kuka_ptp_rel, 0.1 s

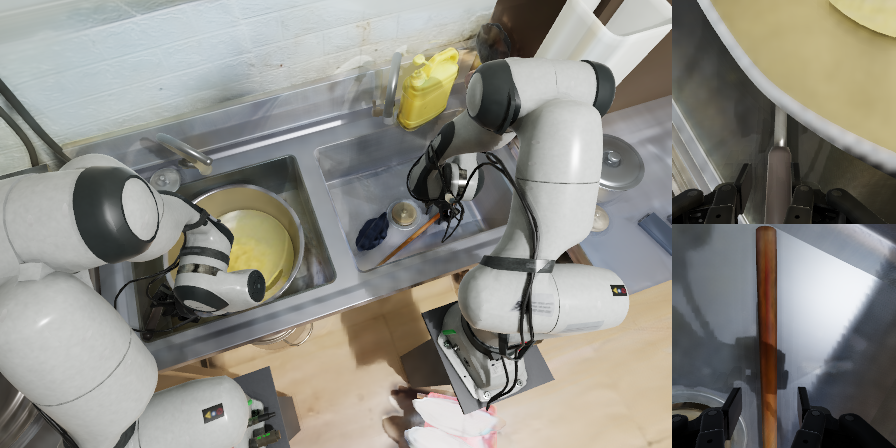R joints -18 52 0 -131 5 172 46, 378 -430 32, -17 6 -98, -92 -37 14, 50. L joints -1 29 -11 -157 100 119 -71, 305 415 194, 25 78 -58, -56 -37 -74, 36. Camera -31 50 1196, 38 -13 -92, -32 -95 0

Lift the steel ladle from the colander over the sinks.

R: GRIP(50.5)
L: PTP_REL {A1 0.10, A2 0.11, A3 0.12, A4 0.01, A5 0.26, A6 0.13, A7 -0.10}
L: GRIP(36.4)
